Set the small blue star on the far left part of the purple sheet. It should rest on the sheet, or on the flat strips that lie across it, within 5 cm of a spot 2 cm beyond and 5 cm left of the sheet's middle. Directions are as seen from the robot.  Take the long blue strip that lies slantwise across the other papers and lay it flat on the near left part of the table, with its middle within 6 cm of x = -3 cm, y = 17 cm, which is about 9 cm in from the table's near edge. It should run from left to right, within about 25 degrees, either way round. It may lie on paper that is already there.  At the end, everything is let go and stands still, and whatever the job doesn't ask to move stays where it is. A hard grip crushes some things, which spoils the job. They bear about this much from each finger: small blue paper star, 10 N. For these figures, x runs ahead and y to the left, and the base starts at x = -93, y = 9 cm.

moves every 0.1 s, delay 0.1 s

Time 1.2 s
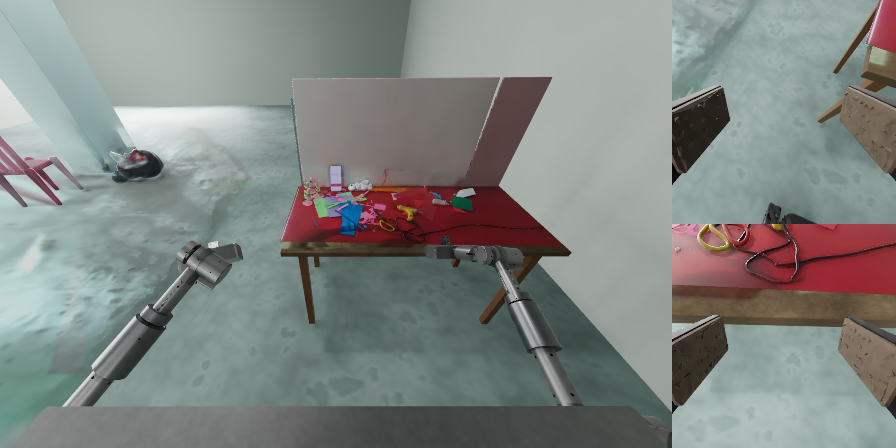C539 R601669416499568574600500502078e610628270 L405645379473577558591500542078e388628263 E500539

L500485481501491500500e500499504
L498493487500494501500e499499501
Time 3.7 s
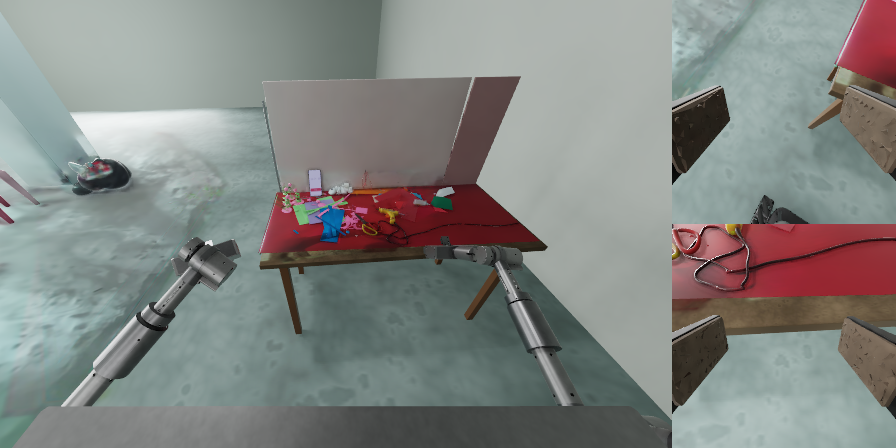C539 R605669414499568574600500501078e612629268 L408641374469576557587500549078e390628265 E500539

B519496483
B519496482
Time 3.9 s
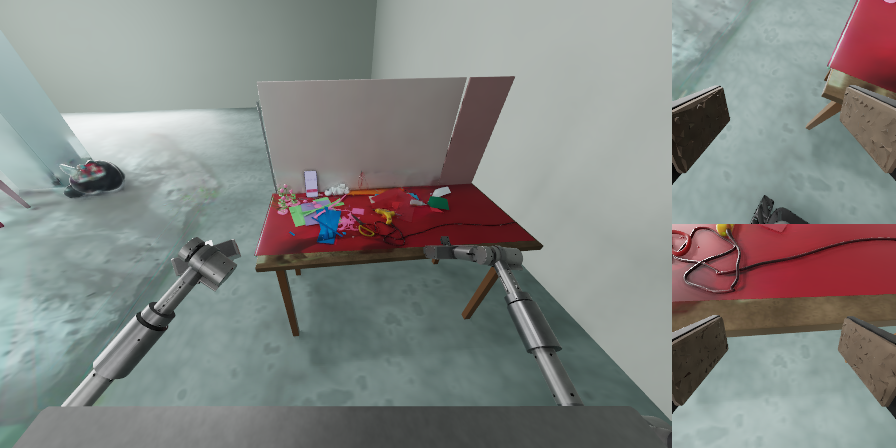C539 R603670416500568574600500501078e610629270 L406641377469576557588500548078e387629268 E500539

B519496482
B519496482
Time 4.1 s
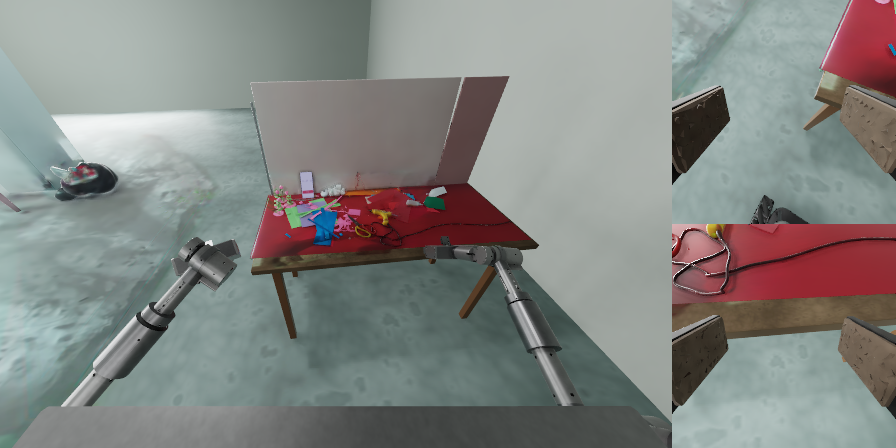C539 R603668419500568574600500500078e609627273 L406639382469576557588500548078e386627273 E500539

B518496482
B518496483
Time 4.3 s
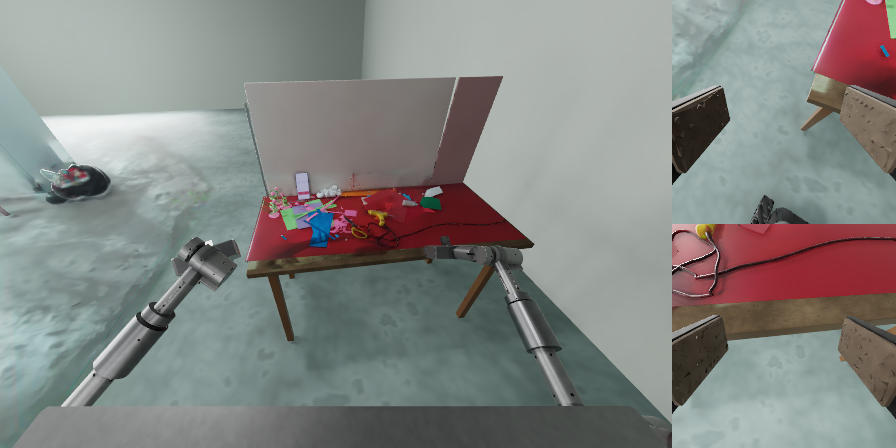C538 R599664412501568574600500499078e603623266 L402635377470576558588500547078e381623267 E500539

B518496483
B519496483
